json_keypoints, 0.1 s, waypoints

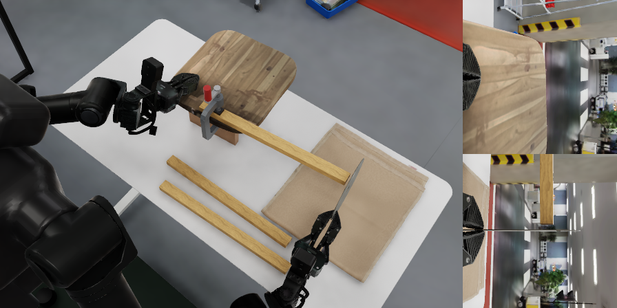R 517 -456 130, 99 12 2, 12 -99 0, 2. L 590 76 210, 94 0 -33, 0 -100 1, 0. Camera -68 -611 1270, 41 35 -84, 64 -77 -1
{"right": {"points": [397.7, -470.3, 127.6, 515.5, -445.2, 130.4, 518.1, -467.1, 130.3]}, "left": {"points": [477.0, 76.0, 249.0, 590.5, 66.4, 209.8, 590.4, 86.4, 209.7]}}

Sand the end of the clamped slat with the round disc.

{"right": {"points": [398.1, -471.5, 128.3, 516.1, -447.7, 131.4, 518.4, -467.6, 131.5]}, "left": {"points": [476.0, 75.6, 247.0, 589.0, 65.6, 206.5, 589.0, 85.6, 206.5]}}
